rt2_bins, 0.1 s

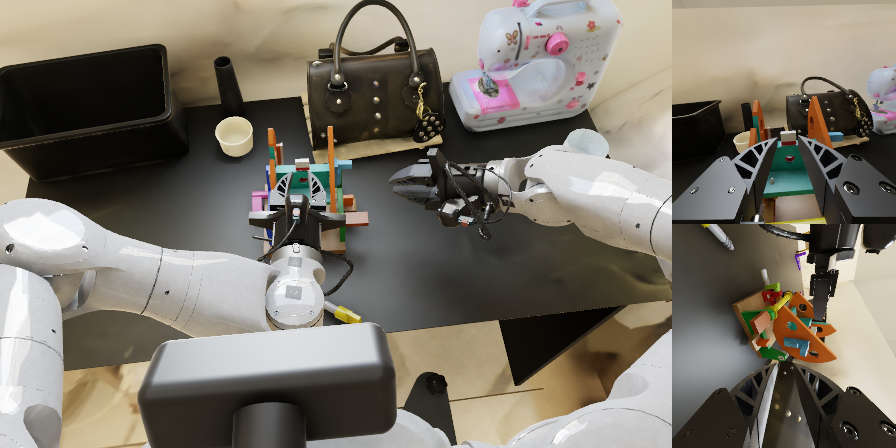R 498 -172 144, 37 82 -43, 23 37 90, 20. L 503 -4 165, 99 -5 -14, -6 -100 -5, 35. Camera 0 -27 856, 51 -4 -86, -7 -100 0

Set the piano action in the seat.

0 128 128 128 128 128 128 199 122 141 138 135 138 121 121
